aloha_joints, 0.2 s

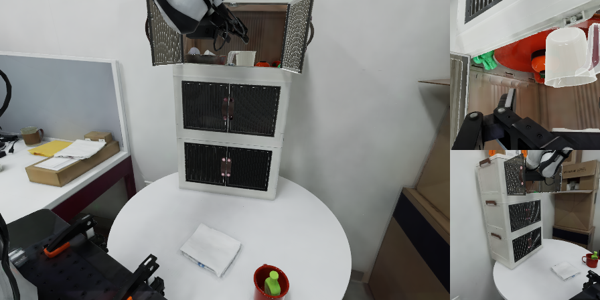R joints 5 17 -4 -99 -60 165 72, 807 29 664, 81 -24 -53, 30 95 4, 87. Camera 9 -373 618, 80 44 -40, 50 -87 4
[0.089, 0.297, -0.074, -1.730, -1.052, 2.878, 1.263, 1.00]

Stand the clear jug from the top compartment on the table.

[0.110, 0.345, -0.093, -1.650, -1.082, 2.856, 1.315, 1.00]
